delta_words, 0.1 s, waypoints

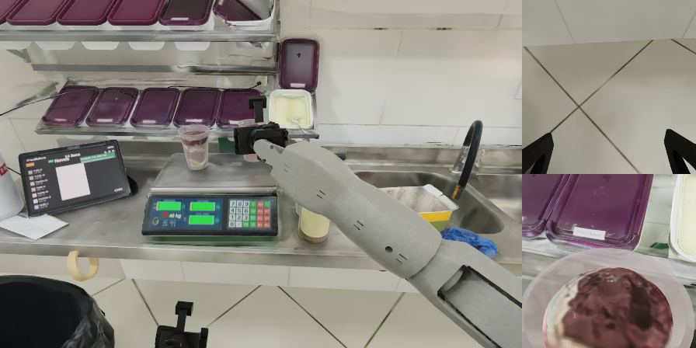R -21 256 671, -21 28 94, 98 0 22, 71. L -215 769 437, -4 64 77, 99 10 -3, 89. Base. Camera 466, 0 48 88, 100 0 0

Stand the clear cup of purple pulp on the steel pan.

R left 15 down 11 away 18 ccw 2 close 5 L right 0 B500500500
